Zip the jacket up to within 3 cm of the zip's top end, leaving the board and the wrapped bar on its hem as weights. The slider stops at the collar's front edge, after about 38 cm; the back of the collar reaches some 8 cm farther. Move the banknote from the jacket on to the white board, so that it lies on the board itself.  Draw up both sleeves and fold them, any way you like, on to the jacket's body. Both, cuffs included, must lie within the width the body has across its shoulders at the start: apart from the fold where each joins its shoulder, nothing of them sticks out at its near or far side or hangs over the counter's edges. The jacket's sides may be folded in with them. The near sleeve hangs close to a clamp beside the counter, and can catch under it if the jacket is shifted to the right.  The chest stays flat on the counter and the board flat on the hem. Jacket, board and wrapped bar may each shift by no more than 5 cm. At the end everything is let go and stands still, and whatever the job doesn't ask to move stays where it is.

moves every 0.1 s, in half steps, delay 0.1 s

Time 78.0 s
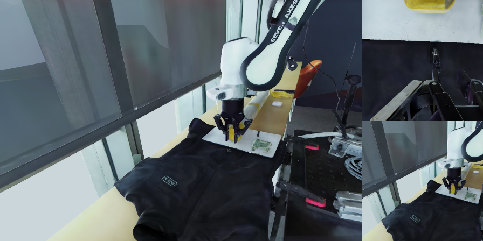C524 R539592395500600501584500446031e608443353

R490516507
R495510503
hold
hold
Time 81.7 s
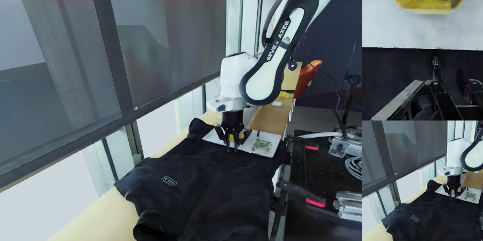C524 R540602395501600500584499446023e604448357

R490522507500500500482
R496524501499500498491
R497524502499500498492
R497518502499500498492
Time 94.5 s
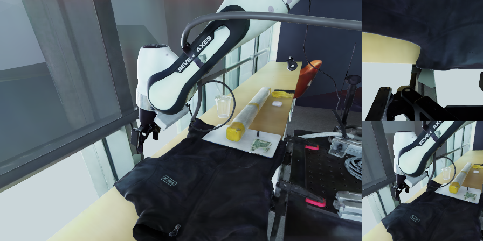C524 R461587387477596514450501413084e576476338

R478508510499512503500
R480508506499510503500
R482508502501508502500
R482508502501506502500
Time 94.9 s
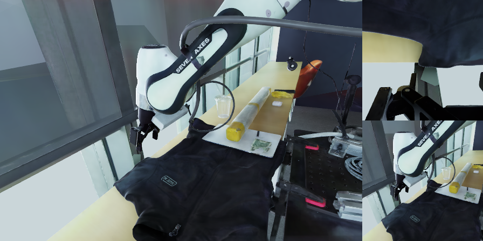C524 R460587388477596515447500415084e576477338

R484508501501506502500
R486506500
R488506501
R492502498
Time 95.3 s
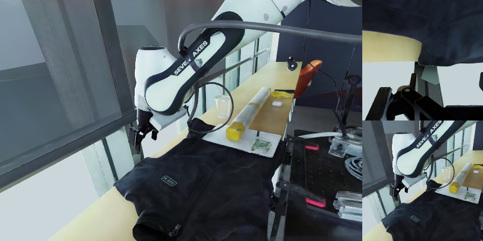C524 R459588389476596515445500417084e575479338

hold
hold
R504498502
R506498501
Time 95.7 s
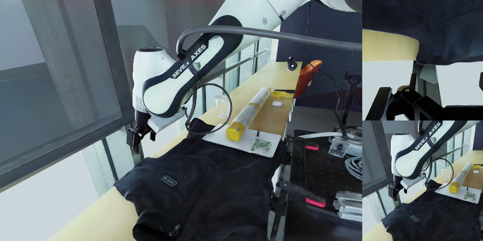C524 R458588388476596516444500417084e575481337

R506498501
R504500499
R504500499
R504500499
R504500499
R504500499
R499526503
R496554505
R490576507
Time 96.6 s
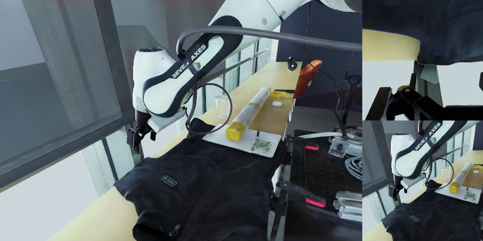C524 R458589389477596516444501417084e575482337

R482582509
R473574510
R468560509500500507500
R465546509500500507500
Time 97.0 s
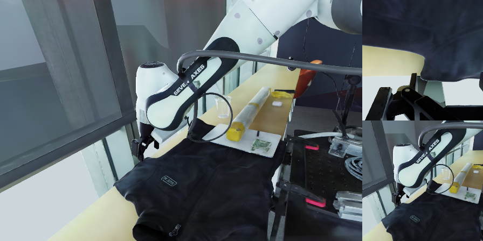C524 R460600389480597516444502417084e573488338

R464534507500500507500
R466528506498500508500
R470524505498500508500
R474524505499500506500
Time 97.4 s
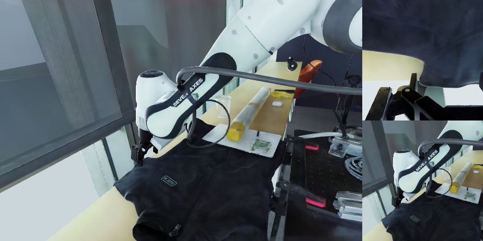C524 R458605390479596517445502417084e572495339

R476524504
R476524504
R479520502
R482514502498500504460
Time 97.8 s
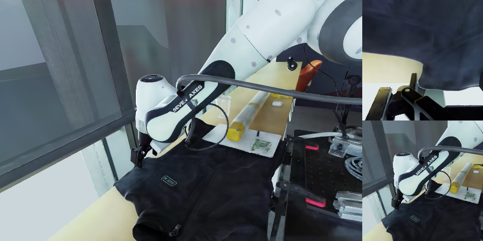C524 R456608391478596517445502417084e572499340

R484508501498502504460
R487504502498502504460
R489504505498502504460
R489506505498502504460
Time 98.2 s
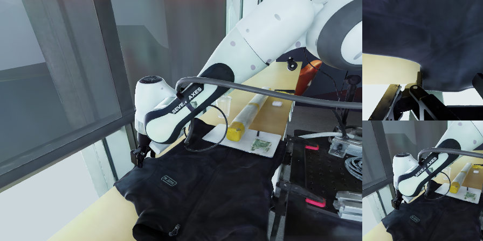C524 R456608391478596516445502417068e572500340

R489506505498502504460
R489508505501502504460
R491508504501500504460
R493512504501500504460
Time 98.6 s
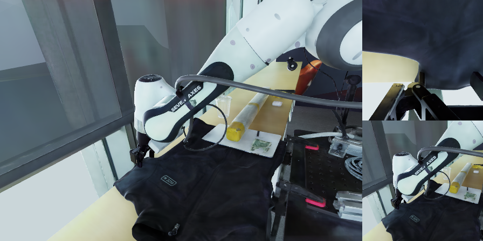C524 R454606391477596516444500417057e572501341

R499520503501500502460
R503522501500500500460
R505524497500500500460
R504526492500498500466
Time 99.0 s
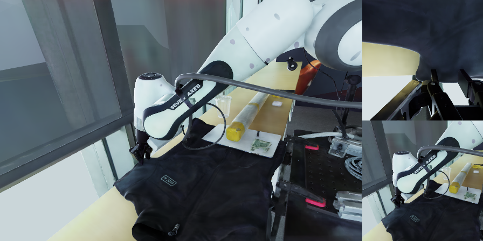C524 R453606392476596516444500417027e573501341

R508526490501498497473
R509526489501498497482
R511528488499498496492
R511526488
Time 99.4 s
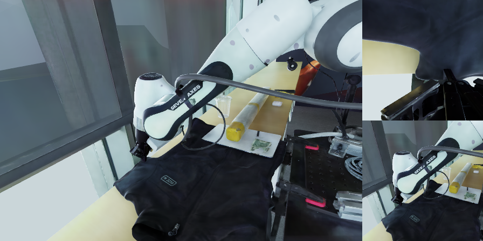C524 R453606393475595516444499417000e573502342

R511526488
R511524488
R511524488
R511524488
R511524488
R511524488
R511524488
R511524488
R511524488
R511524488
R511524488
R511524488
R511524488
R511524488
R511524488
R511524488
R511524488
R511524488
R511524488
R519508482499498496540
R528490474499498496540
R531492475499498496540
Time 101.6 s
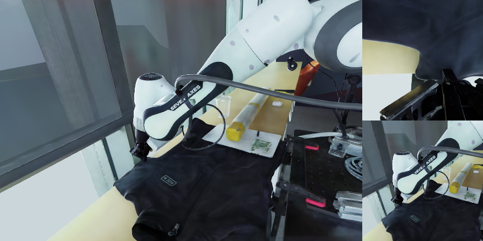C524 R453606392474595516444499417012e573501341

R532494476499498496540
R534502482500500493540
R531510489500500493540
R528514491500500493540
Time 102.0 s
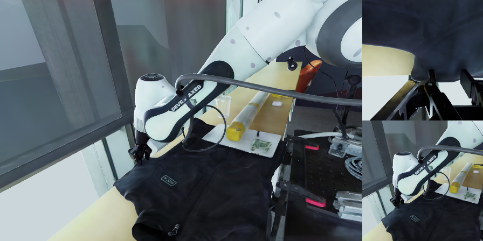C524 R453606391473595516444499417045e572500341

R526518495500500493539
R521518496500500493530
R518520498501500494521
R513520498499500496512
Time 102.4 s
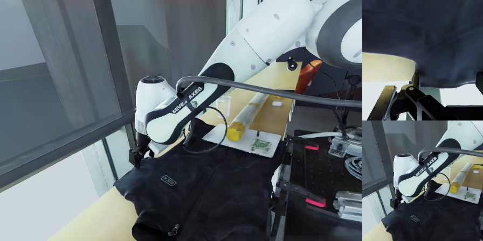C524 R455609390475596516444499417086e572501341

R507514500
R501498502502500499460
R496488501502500499460
R498490501502500499460
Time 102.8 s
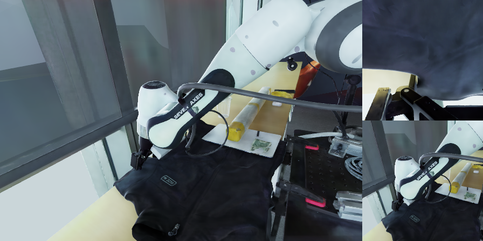C524 R456611391476596515443499418076e572502341

R501496497502496499460
R501498497502496499460
R501498497502496499460
R501498497502496499460
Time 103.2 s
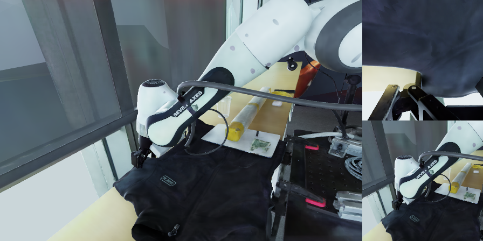C524 R456611390476596515443499418072e572502341

R501498497502496499460
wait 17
R506468494
R510438493
R520412487
R530386480
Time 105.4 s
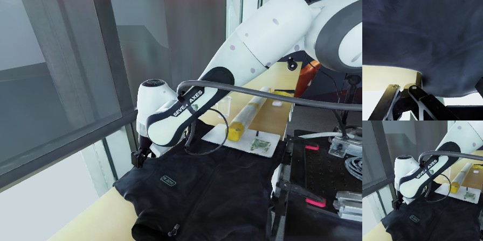C524 R456609391476596515443499418072e573499341

R545370470503496501490
R560366460
R575374450504496502490
R588382441505496504490
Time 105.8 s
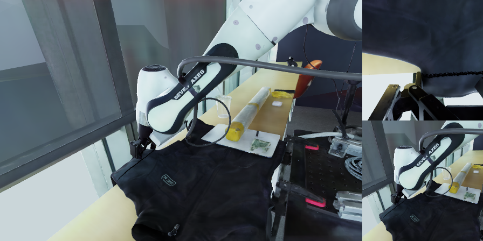C524 R457598389475595516443499418071e574488339

R602396433511496509490
R613408428514498514490
R601428438512498511490
R610442434512500514490
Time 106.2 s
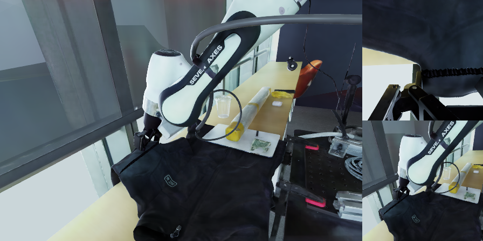C524 R463587384467592521444499417071e578471333

R619454433513500516490
R605468442509500511490
R615482435512500514490
R627494430514500517490
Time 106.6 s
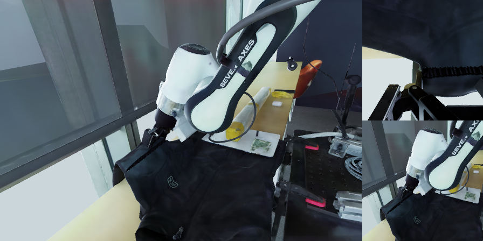C524 R470580379457586528445499417071e582461325

R630510428516502521490
R632524427515502519490
R627538430512504514490
R607546444505504504490
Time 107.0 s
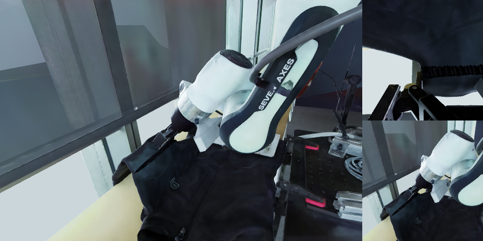C524 R480575373441572537446499416071e583459314

R597560450502504499490
R587568457501504497490
R583574459499504496490
R580578461500506493490
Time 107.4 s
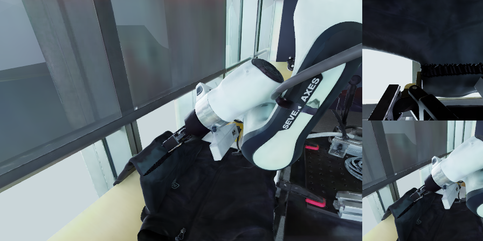C524 R484574370436566540446499416071e584460308

R578582462499506491490
R577584464498506489490
R574588463498506489490
R574590463497504492490e501584367
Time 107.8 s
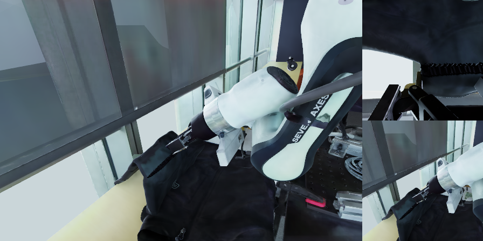C524 R487574368434561543446499416071e583463302

R571590465496504491490e501582379
R566590468496502491490
R561590472495502489490
R557590474494500487490
